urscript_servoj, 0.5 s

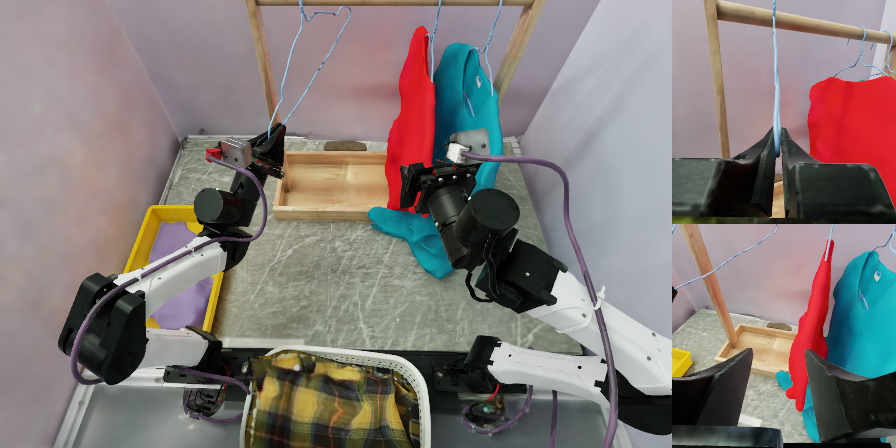R joints 58 52 65 -8 45 -3, 245 -133 425, 97 23 7, 23 -97 0, 60. L joints -27 73 41 66 -2 1, 360 130 401, 76 -34 56, -42 -91 1, 3. Camera -185 -11 884, 56 4 -83, 3 -100 -2
servoj([1.0135, 0.9094, 1.1376, -0.1423, 0.7830, -0.0583]) # right
rq_move(78) # right
servoj([-0.4647, 1.2700, 0.7096, 1.1527, -0.0343, 0.0125]) # left
rq_move(245) # left

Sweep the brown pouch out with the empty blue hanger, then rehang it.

rq_move(73) # right
servoj([-0.5108, 0.9138, 0.4934, 0.9895, -0.0769, 0.0381]) # left
rq_move(255) # left
